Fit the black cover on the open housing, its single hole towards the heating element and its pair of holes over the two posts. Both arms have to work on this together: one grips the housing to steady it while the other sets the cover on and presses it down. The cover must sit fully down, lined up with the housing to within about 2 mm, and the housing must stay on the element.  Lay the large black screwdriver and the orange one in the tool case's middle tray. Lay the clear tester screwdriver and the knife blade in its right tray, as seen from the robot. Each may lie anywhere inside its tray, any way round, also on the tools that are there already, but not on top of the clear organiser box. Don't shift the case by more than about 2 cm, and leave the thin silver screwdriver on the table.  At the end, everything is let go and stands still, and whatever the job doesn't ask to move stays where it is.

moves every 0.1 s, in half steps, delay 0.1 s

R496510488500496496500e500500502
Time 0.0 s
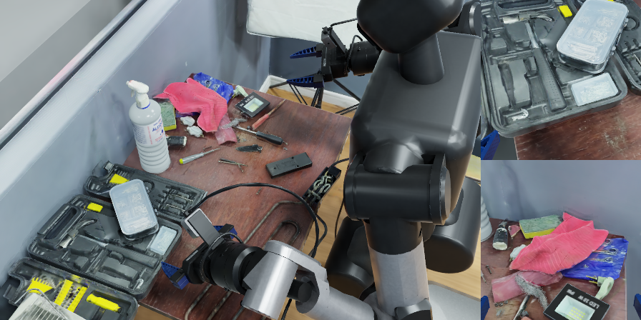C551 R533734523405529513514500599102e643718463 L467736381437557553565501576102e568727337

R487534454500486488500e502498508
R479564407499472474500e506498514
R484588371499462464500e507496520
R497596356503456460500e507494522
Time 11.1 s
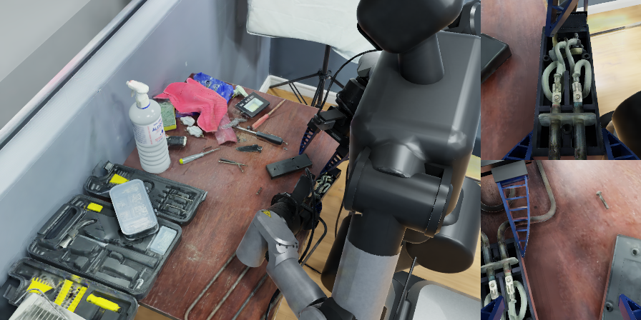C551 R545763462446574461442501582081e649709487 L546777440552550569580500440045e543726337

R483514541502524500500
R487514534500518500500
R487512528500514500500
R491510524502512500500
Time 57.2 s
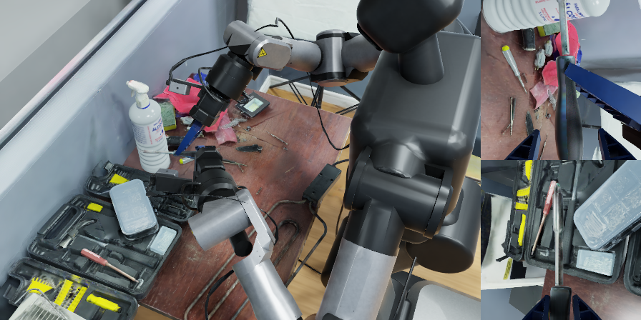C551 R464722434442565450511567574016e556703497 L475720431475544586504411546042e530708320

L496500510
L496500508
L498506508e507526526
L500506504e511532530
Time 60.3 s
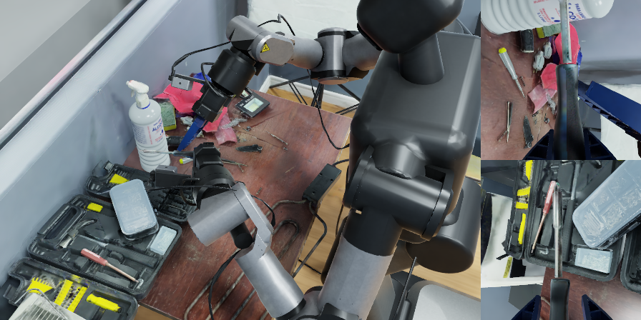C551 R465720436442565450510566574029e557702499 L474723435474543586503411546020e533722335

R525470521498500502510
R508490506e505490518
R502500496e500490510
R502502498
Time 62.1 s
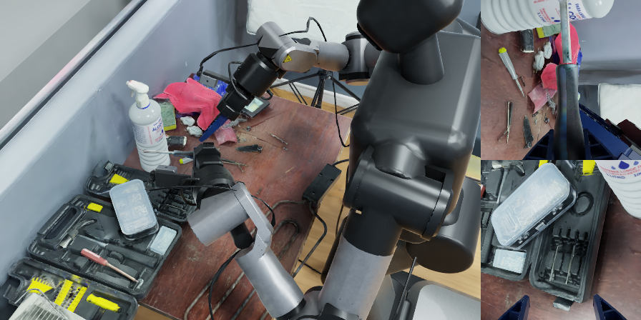C551 R477741463434569469510548587045e580712507 L474723435474543586503411546020e533722335

R605620599542500499500e632528498
R613608586542496497500e628516492
R616592572538494495500e622506488
R610572556534492493500e609496485
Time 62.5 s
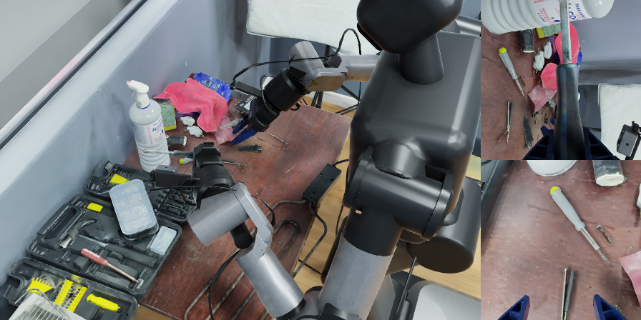C551 R497763483434574490508520598045e605717507 L474723435474543586503411546020e533722335

R595552543530490495500e588490487
R571534530522492497500e566490490
R545520519514496496500e540492493
R518506511506498498500e516498497
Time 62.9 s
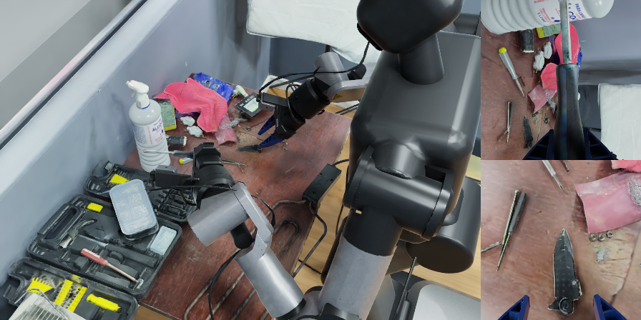C551 R514773490437577500502502600045e621716505 L474723435474543586503411546020e533722335

R504500504
hold
hold
hold
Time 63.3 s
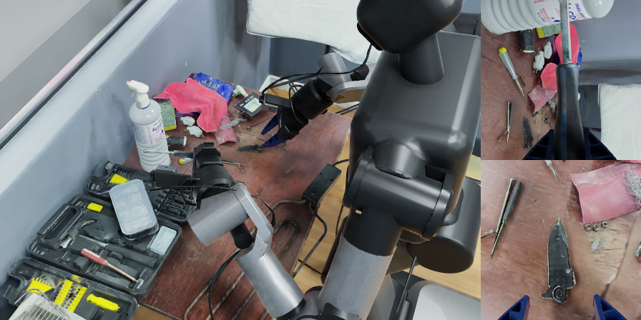C551 R515773491437578501501500600045e623716504 L474723435474543586503411546020e533721335

hold
L498512502494502502490e490496500
L492546506478510505490e466482497
L482592499458522513490e434460492
L461626475437528520490e414440489
L434642430423526524490e406422489
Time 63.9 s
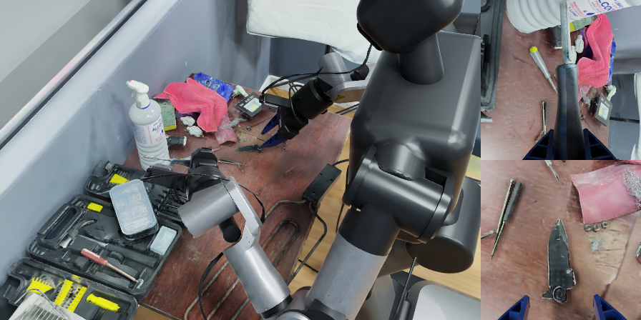C551 R515773491437578501501500600045e623716504 L471736435479560578515424563020e525716334

L404632381415522527490e412408489
L379604336413514529490e424404488
L374562316421506527490e442408488
L391524330437502520490e460424489
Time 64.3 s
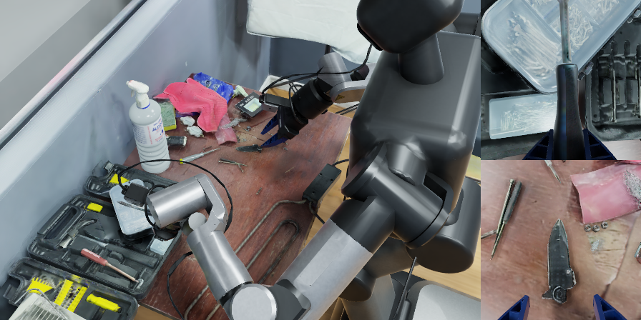C551 R515773491437578501501500600045e623716504 L454759413475588541534468589020e509701332

L430504386462500513490e478452493
L470498451484498505490e492480498
L494500490
hold
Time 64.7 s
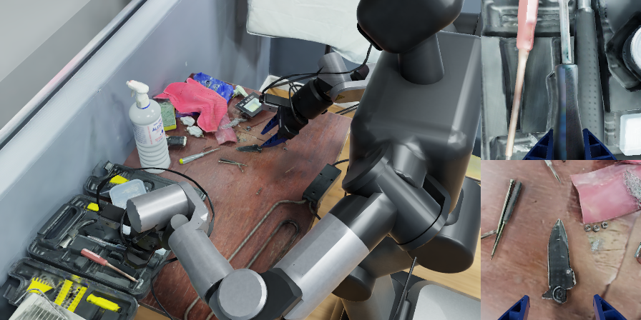C551 R515773491437578501501500600045e623716504 L439762390466593514536499593020e504690331

hold
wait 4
L500512498
L500524498
L502520500
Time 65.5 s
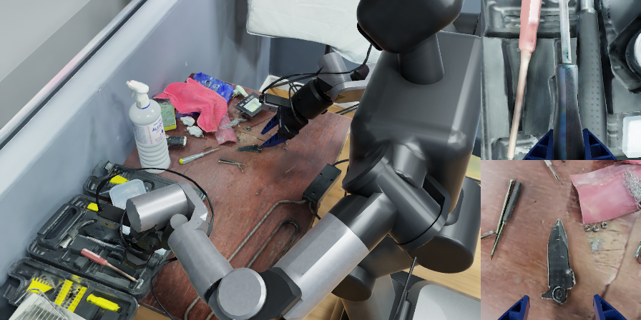C551 R515773491437578501502500600045e623716504 L438763389465593513536500593020e504691331

L504518500
L500522500
L502524500
L502520500e500498500
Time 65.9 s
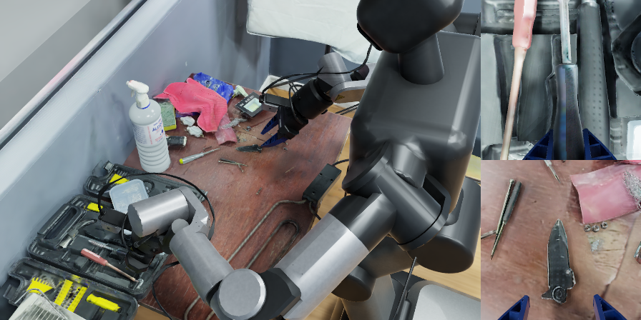C551 R515773491437578501502500600045e623716504 L439767389466593513536500593020e504692332

L502512500e498494498
L500506498
L498500500502500500514
L500500500502500500513
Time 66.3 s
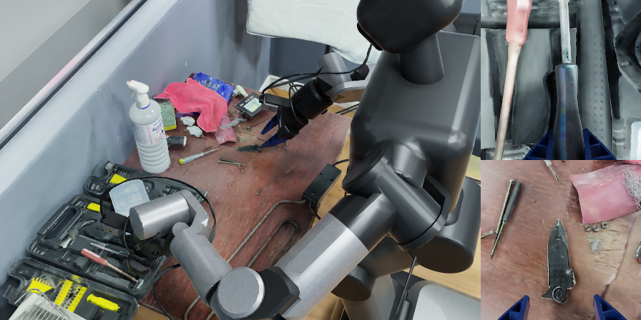C551 R515773491437578501502500600045e623716504 L439769389466593513536500593020e504692332

L500500500500500500511
hold
hold
hold
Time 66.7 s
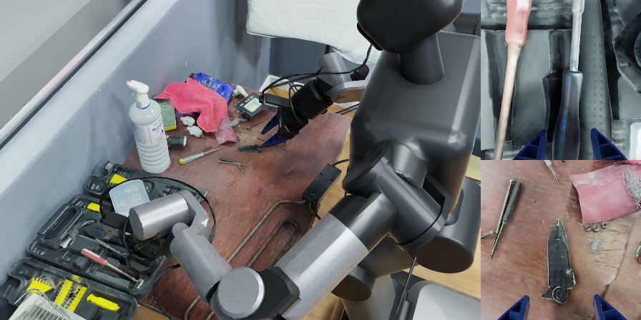C551 R515773491437578501502500600045e623716504 L439769389466593513536500593032e504692332

hold
L512460494
L526420491
L539404483
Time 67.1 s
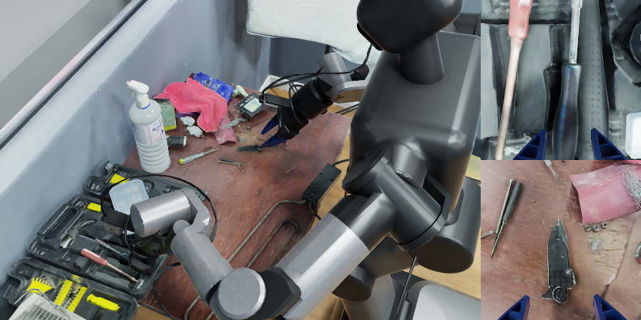C551 R515773491437578501502500600045e623716504 L441764389466593513536500593032e505690330

L553412478
L535452483
L510486494e502476488
L504502498e498488496
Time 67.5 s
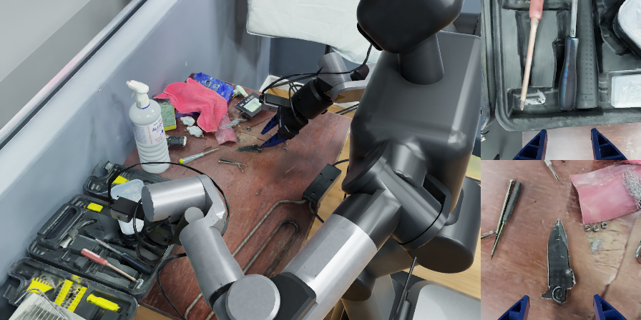C551 R515773491437578501502500600045e623716504 L448751386466593513536500593032e506681322

hold
hold
hold
R488514502
R478526501
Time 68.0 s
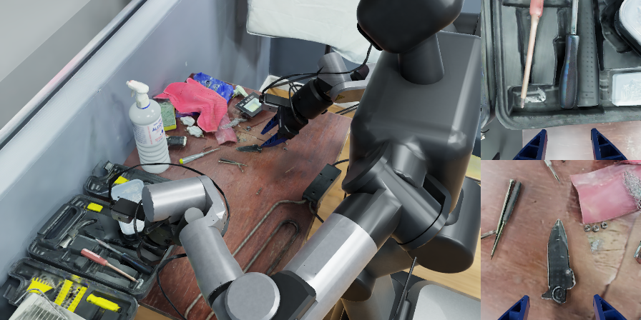C551 R515774491437578501502500600045e623716504 L448751386466593513536500593032e506680322

R476528499
R482522497
R486516498
R490514498
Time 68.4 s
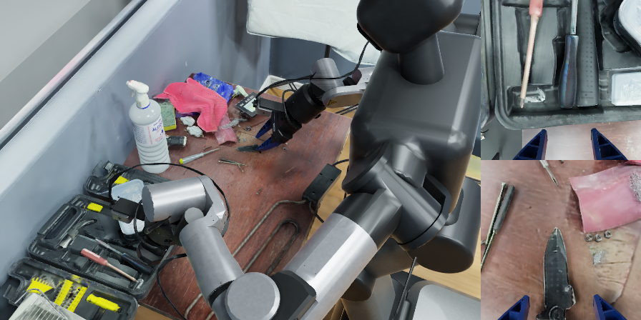C551 R511778491437578501502500600045e619718503 L448751386466593513536500593032e506679322

R492512498
R496512498
R498508498
R498508498
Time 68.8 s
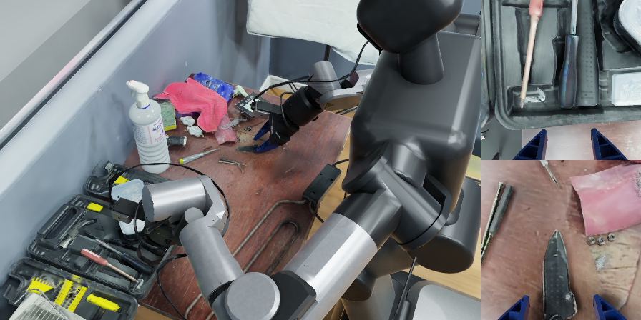C551 R510780491437578501502500600045e618719502 L448751386466593513536500593032e506679322

R498510498
R500512498
R500512498
R500508498
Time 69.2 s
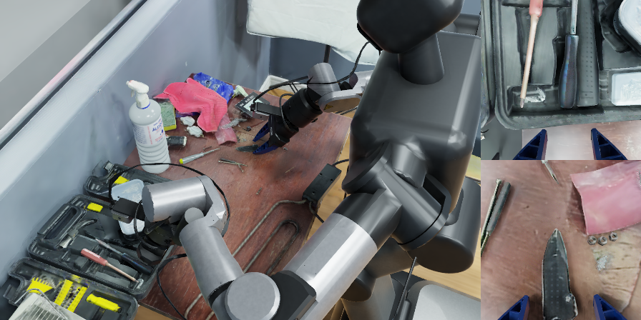C551 R509782491437578501502500600045e618719502 L448751386466593513536500593032e506679322

R500504498
R502504498
R502504498
R502504498
R502504498
R502504498
R502504498
R502502498500500500472
R502502498500500500472
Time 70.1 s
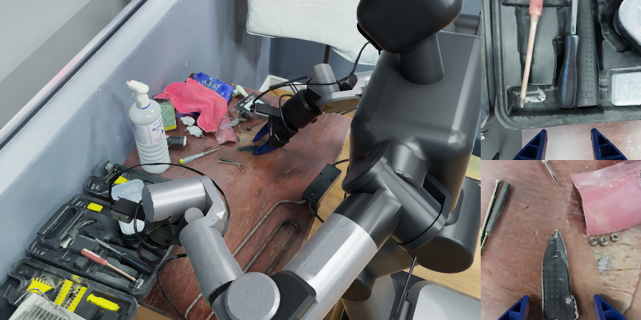C551 R509782491437577501502500600040e618719502 L448751386466593513536500593032e506679322

R504502498500500498483
R504502498500500498489
R502502498500500500489
R502502498500500500489
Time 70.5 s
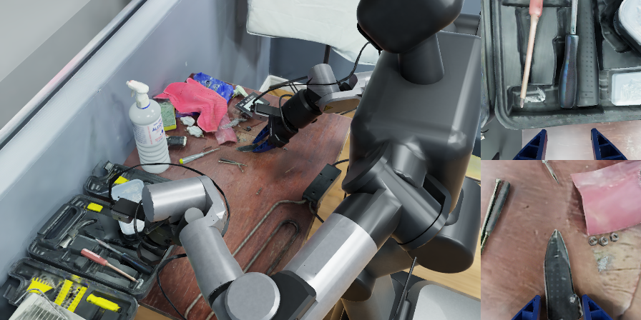C551 R509782491437577501502500600029e618719501 L448751386466593513536500593032e506679322

hold
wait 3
R502474498
R502446498
R469430473498494504490
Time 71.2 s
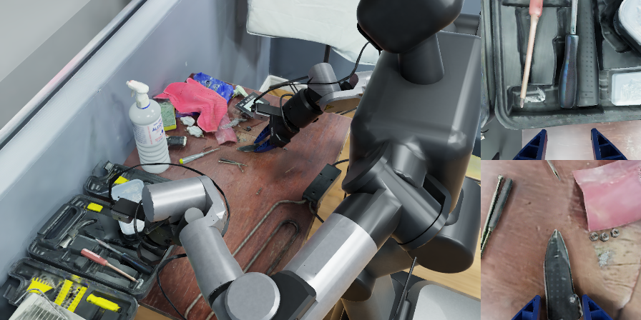C551 R510780491438578501502499600029e617719502 L448751386466593513536500593032e506679322

R440432446498488504490
R434452432498488506490
R438470436498488506490
R446486444500488502490
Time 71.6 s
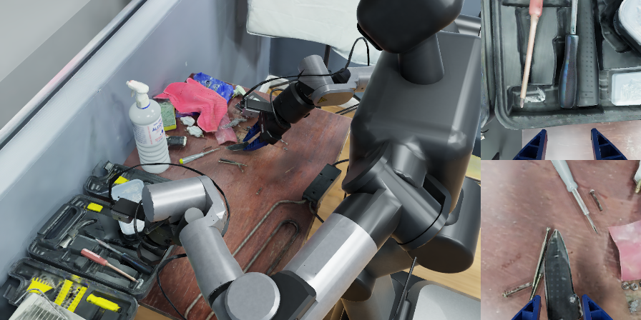C551 R501770481437577496495500600029e608720502 L448751386466593513536500593032e506679322

R463488465500492502490
R463486463500492504490
R455488455500492504490
R446484444500490504490
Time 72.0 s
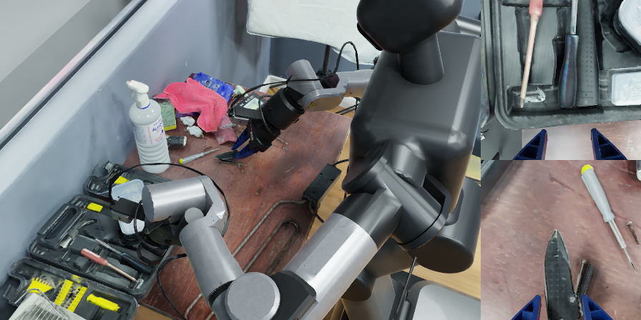C551 R494769474436577493490500599029e600722500 L448751386466593513536500593032e506679322

R463488465500492502490e456494501
R463486467500492502490e456490503
R455488457500490502490
R448484442500488504490
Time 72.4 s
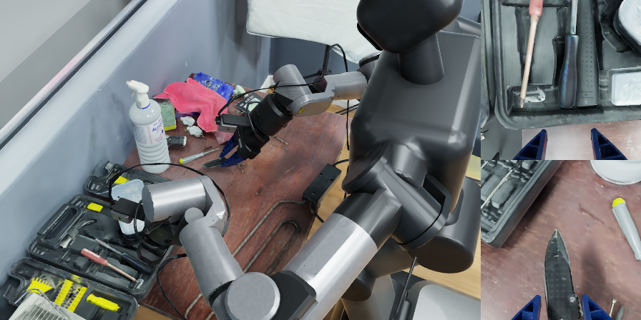C551 R485767464436576489483500599029e589721498 L448751386466593513536500593032e506679322

R463486459498492504490
R463486461498494502490
R455488453500492502490
R448484438498488504490e438478490
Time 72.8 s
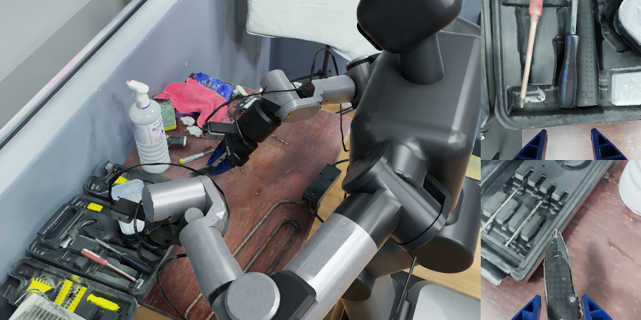C551 R477765455436575485478500597029e580720494 L448751386466593513536500593032e506679322

R465488461498492502490e456478503
R465488467500492502490
R457488455500490502490
R448484438498488502490
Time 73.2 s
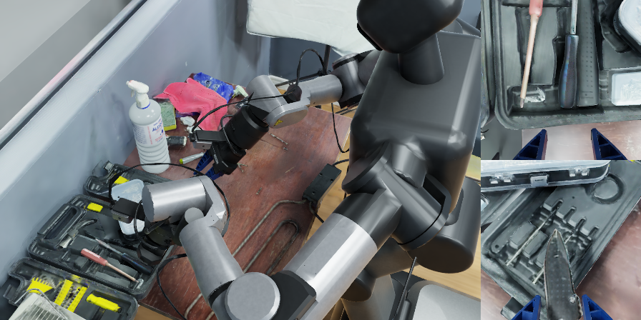C551 R469764447436574481471500596029e571717492 L448751386466593513536500593032e506679322

R465486459498492502490
R471514471e470480495
R469544471500494502490e470482491
R471550475502494500490
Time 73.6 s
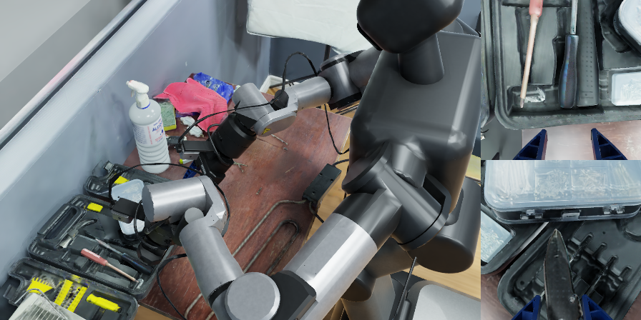C551 R461765438436573477467500594029e563714488 L448751386466593513536500593032e506679322

R485536483
R492524490
R496522498e492490508
R498522500e492488512
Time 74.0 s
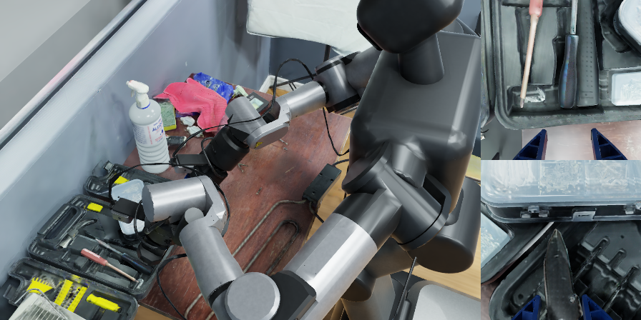C551 R459773435436573476465500594029e560713484 L448751386466593513536500593032e506679322

R498512504
hold
R498496500498500500514
R500496498498500500511
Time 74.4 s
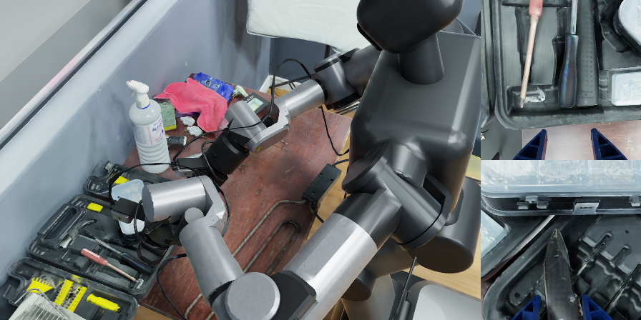C551 R459775436436574476465499594030e559712485 L448751386466593513536500593032e506679322

R498496500498500502507
hold
hold
hold
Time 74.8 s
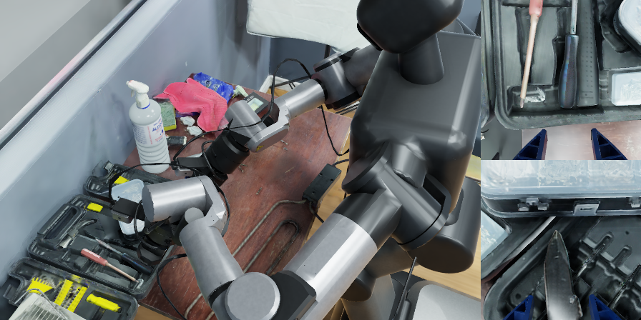C551 R459775435436573476465500594039e560712486 L448751386466593513536500593032e506679322

R508476502
R514452506
R520426515
R527414523
R527420547500500502495e514474564
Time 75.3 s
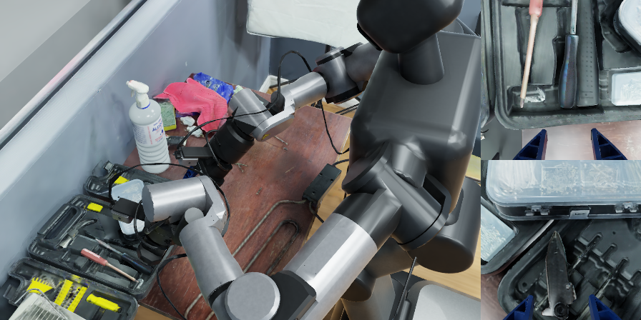C551 R462765438436573476465500594039e561710492 L448751386466593513536500593032e506679322

R522432569500500500495e520470571
R510462550
R499484516
R500498496
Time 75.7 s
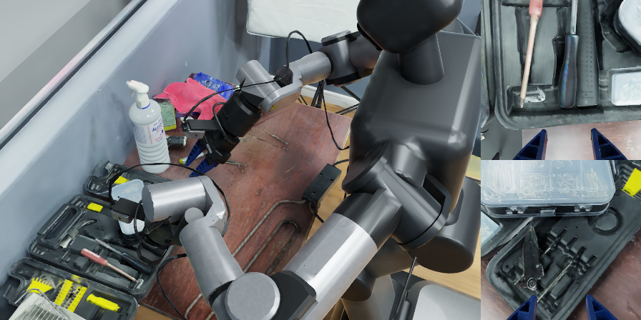C551 R466754447436573476465500594034e564706502 L448751386466593513536500593032e506679322

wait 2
R504508508500498498500e504500506
R511528538504496494500e511496516
R519550583508496488500e521490533
R528564615509496482500e529486543
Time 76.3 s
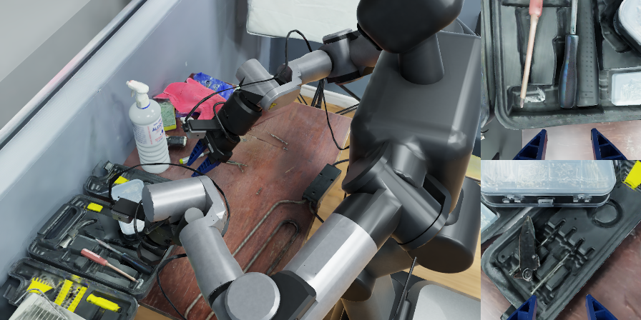C551 R468758451439576476462499592034e565706504 L448751386466593513536500593032e506679322

R532564633507498482500e533482547
R534556637507500484500e535478547
R534544629504502488500e533478543
R529528607502502492500e529482533
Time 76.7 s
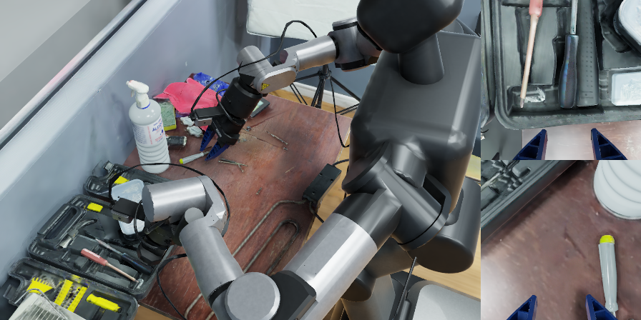C551 R475770476449583477458500591034e571702512 L448751386466593513536500593032e506679322

R518516571e519488521
R505506530e508496508
R502502506
hold
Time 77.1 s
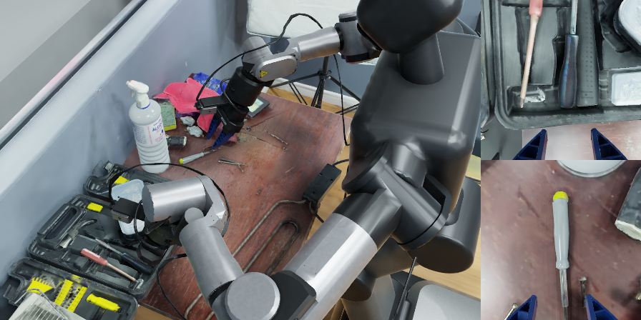C551 R478773487452585478459500591034e574700516 L448751386466593513536500593032e506679322

hold
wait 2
R478510493500498500492
R462520487500496500492
R459522479
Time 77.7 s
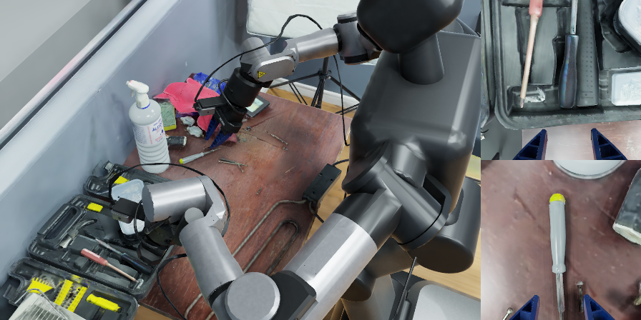C551 R475774487452585478458500591029e573700515 L448751386466593513536500593032e506679322

R474514485
R482514487500498500500
R484518489
R486518490
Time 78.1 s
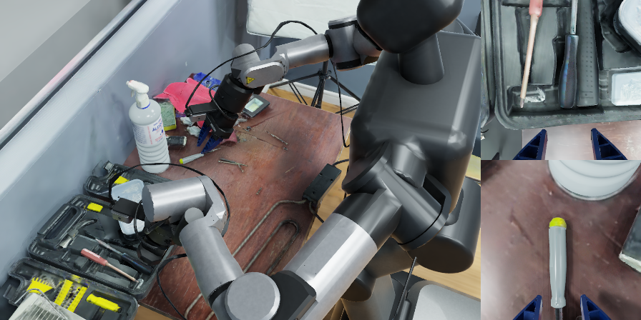C551 R470777485452585478457500590027e567701510 L448751386466593513536500593032e506679322

R490512492
R494512494
R496512494
R496512494
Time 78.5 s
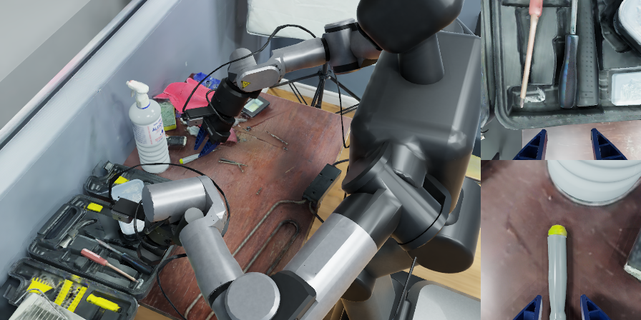C551 R468780484452585478457500590027e565702508 L448751386466593513536500593032e506679322

R496510494500498500495
R498512494
R498512494
R498508494
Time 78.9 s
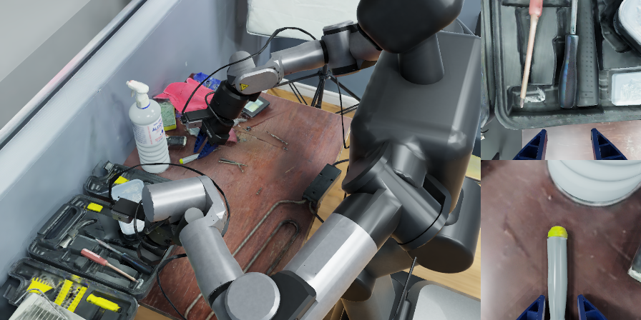C551 R467782484452585477457499590023e564702506 L448751386466593513536500593032e506679322

R500504496
hold
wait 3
R500502498500498498494
R500504498500500498494
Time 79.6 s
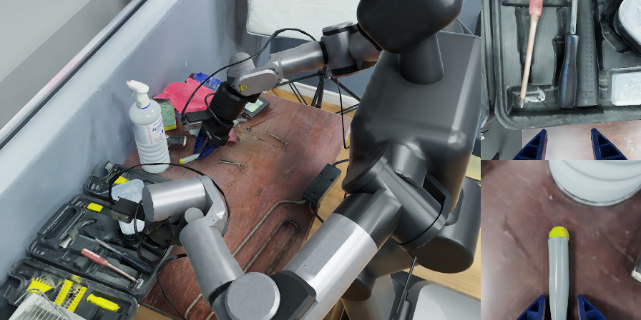C551 R467782483452585477457500590021e563703506 L448751386466593513536500593032e506679322

R500504500500500500479
R502504502500500500482
R502504500500500500488
R502504500500500498488
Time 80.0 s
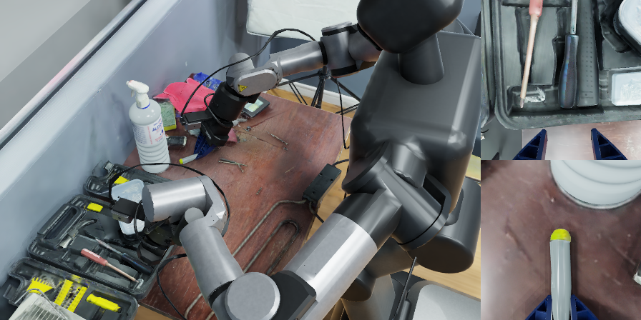C551 R467782483452584477456500590012e563702506 L448751386466593513536500593032e506679322

R504504502500500498488
R504504502
R504504502
R504504502
R504504502
R504504502
R504504502
R504504502
R504504502
R496500498
R488498494
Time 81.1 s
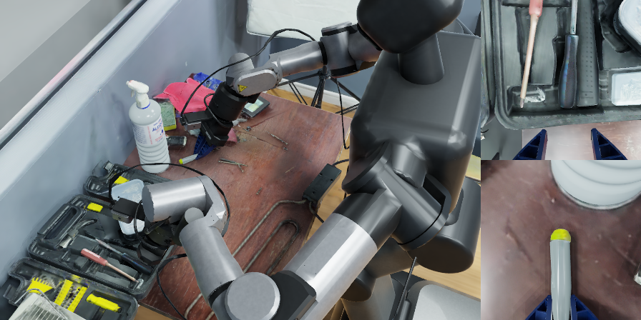C551 R467782483452585477456500590012e563702506 L448751386466593513536500593032e506679322

R494462492
R504424490
R513426476500506502490
R521448459496514504490
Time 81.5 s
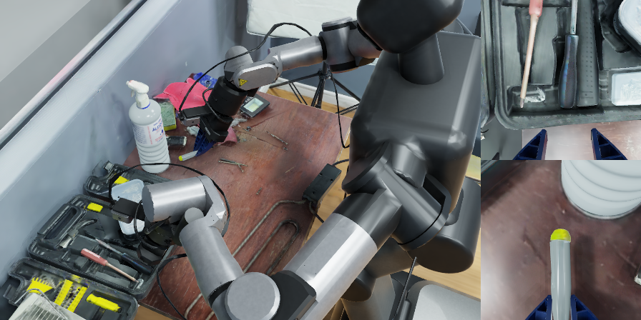C551 R467774480453585477458502591012e563700508 L448751386466593513536500593032e506679322

R532466447494512502490
R532478447494514500490
R530484441494516500490
R532488433492516500490
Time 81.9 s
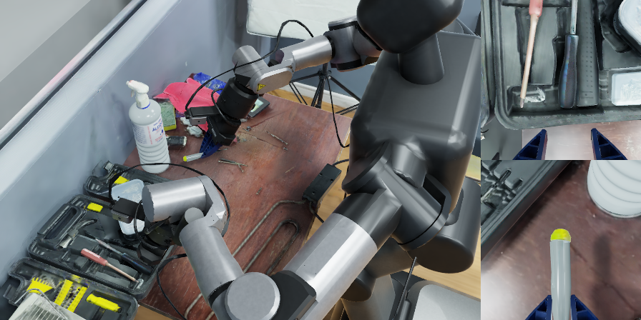C551 R473768470450584479470505595012e567702510 L448751386466593513536500593032e506679322

R514484426490520500490
R496482428488524498490
R490484444490518500490
R465484461492518502490
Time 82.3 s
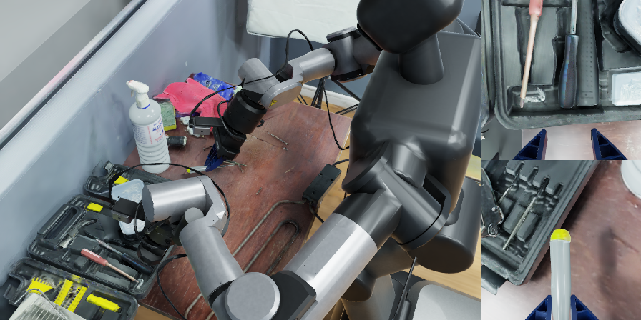C551 R476766458448584481484512598012e567706505 L448751386466593513536500593032e506679322

R443484470492522500490
R437480472492520500490
R433482480492518500490
R426486484492518500490
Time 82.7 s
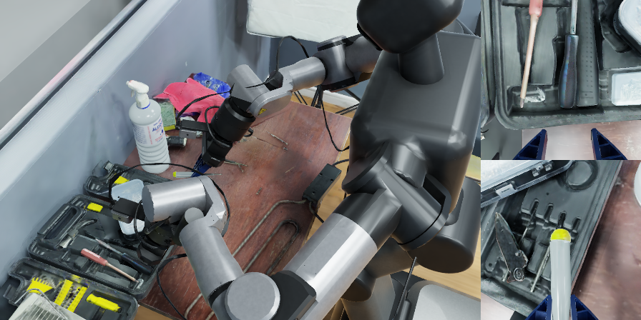C551 R466763450446583483499519598012e559706496 L448751386466593513536500593032e506679322

R422486486492520500490e443464456
R438516488496516500490e457470461
R454546491498508500490
R472554493498506498490
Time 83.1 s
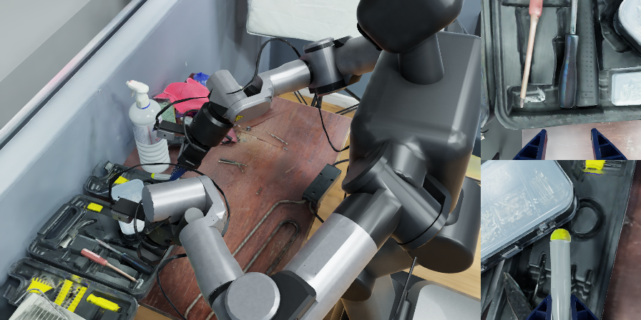C551 R453764447444582486510524597012e550702487 L448751386466593513536500593032e506679322

R486536500
R494524500
R498522500
R500524500e494490502
